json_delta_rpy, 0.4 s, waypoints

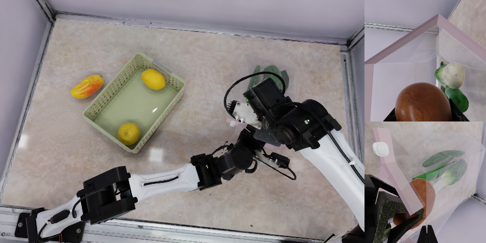R 335 -191 228, 42 -12 -90, 87 -23 44, 1. L 334 -205 157, 76 -64 -16, -21 -1 -98, 50. Camera 71 20 920, 32 2 -95, 10 -100 1

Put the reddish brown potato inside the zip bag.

{"right": {"position": {"x": -2.2, "y": 0.0, "z": -1.4}, "rotation": {"roll": -0.4, "pitch": 0.8, "yaw": 0.3}, "grip": 0.00}, "left": {"position": {"x": 34.7, "y": -2.7, "z": -23.2}, "rotation": {"roll": 0.0, "pitch": -0.4, "yaw": 1.4}, "grip": 0.48}}
